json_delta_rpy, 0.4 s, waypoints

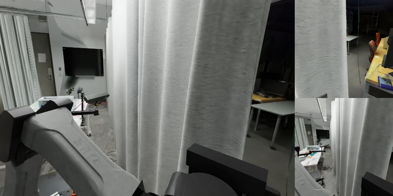R 413 -330 273, 96 28 0, 28 -96 5, 74. Camera 134 -440 534, 51 83 -25, 86 -52 3

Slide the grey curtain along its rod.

{"arm": {"position": {"x": 38.0, "y": -4.0, "z": -16.7}, "rotation": {"roll": 3.9, "pitch": 1.6, "yaw": 5.4}}}
